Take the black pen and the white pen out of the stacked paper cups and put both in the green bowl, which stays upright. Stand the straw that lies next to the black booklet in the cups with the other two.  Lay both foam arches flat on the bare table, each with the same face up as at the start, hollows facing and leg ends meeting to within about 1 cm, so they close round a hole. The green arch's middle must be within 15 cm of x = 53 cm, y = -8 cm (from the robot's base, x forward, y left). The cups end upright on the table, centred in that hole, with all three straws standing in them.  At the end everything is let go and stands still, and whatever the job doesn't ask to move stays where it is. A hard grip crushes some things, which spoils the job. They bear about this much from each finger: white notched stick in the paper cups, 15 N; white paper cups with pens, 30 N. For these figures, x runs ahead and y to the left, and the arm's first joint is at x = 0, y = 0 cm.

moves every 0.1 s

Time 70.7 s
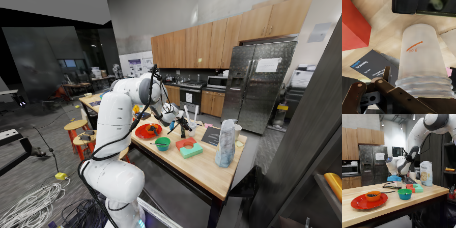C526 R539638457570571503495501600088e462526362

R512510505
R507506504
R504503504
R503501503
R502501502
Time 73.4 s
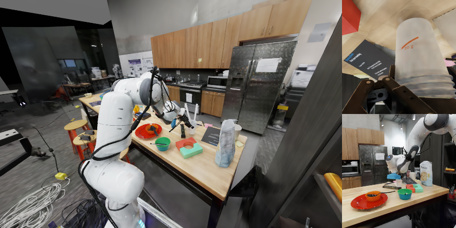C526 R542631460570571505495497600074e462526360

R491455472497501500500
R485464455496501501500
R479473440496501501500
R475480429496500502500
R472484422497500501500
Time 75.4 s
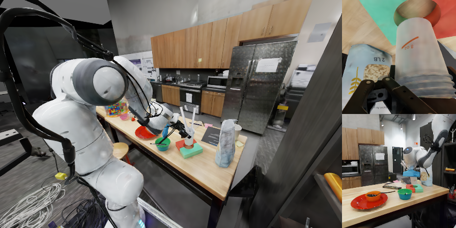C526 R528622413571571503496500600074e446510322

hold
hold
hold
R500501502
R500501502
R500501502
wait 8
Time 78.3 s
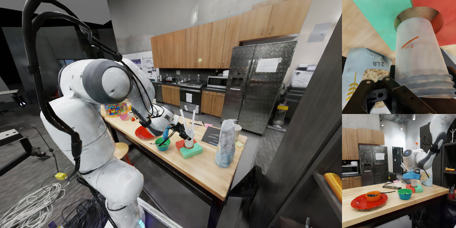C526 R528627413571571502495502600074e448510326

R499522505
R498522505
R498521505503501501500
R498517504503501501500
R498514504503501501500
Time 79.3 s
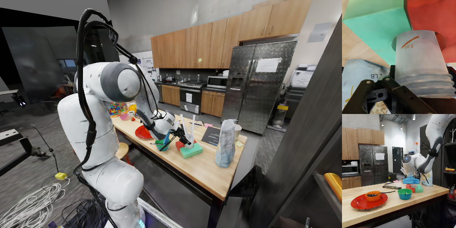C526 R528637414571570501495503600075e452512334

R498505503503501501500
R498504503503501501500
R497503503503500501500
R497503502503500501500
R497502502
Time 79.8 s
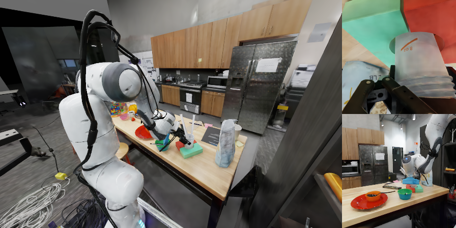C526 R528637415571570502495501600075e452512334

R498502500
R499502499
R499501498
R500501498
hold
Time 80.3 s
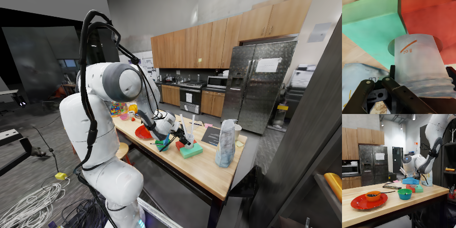C526 R528638415570571503495500600075e452512334

hold
hold
hold
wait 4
R500498500500500500514
R500498500500500500514
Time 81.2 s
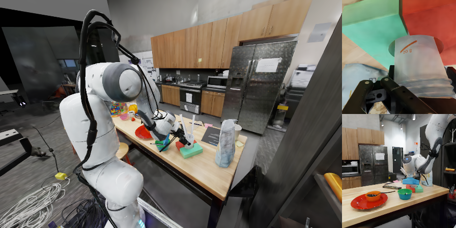C526 R528638415570571503495500600081e452512334

R500498500500500500511
hold
R496497497
R492497495
R487495491
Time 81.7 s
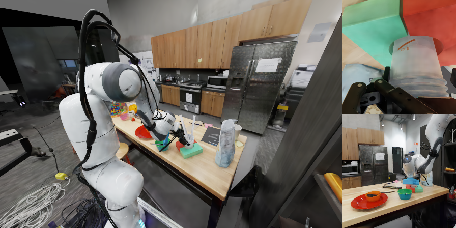C526 R527638414570571503495500600088e452512334

R482493489
R475482489
R468472490
R461461491
R456453491
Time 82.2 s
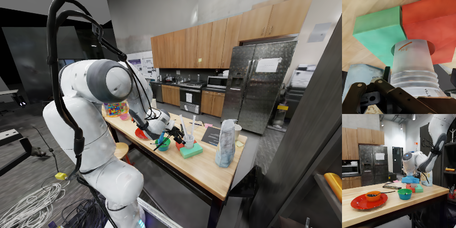C526 R518632414569572505495498600088e446510326

R462458490
R470466489
R482479488497501499500
R491490488497501500500
R496496490497501500500
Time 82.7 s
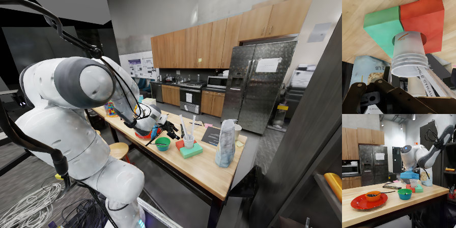C526 R509622413570571506494497600088e439509315

R497499492496501500500
R498499494496501500500
R498499495497501500500
R498498497
R498498498
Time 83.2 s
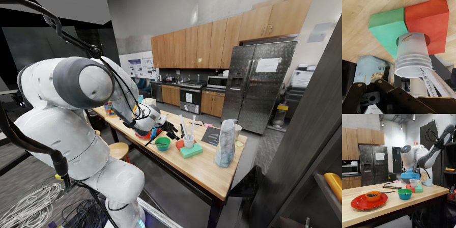C526 R509622411570571504495499600088e439509315

R499498499
hold
hold
hold
hold
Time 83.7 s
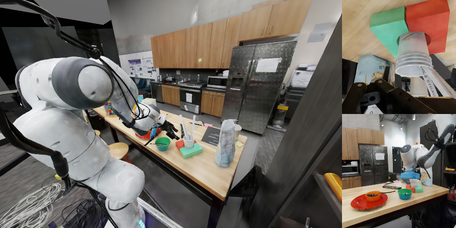C526 R509622411571571503495500600088e439509314

hold
hold
hold
hold
hold
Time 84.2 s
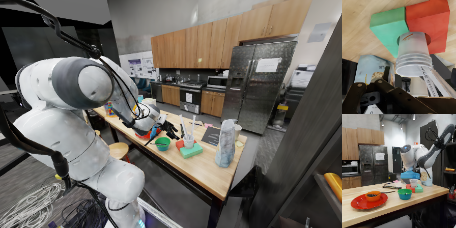C526 R509622411570571503495500600088e439509314

hold
hold
hold
hold
hold
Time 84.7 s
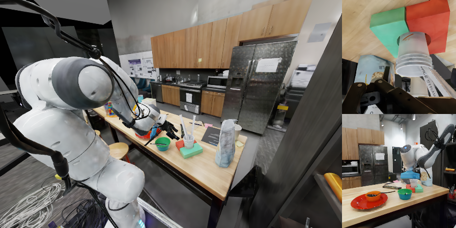C526 R509622411570571503495500600088e439509314

hold
hold
hold
hold
hold
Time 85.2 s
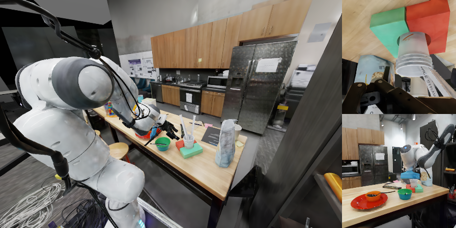C526 R509622411570571503495500600088e439509314

done
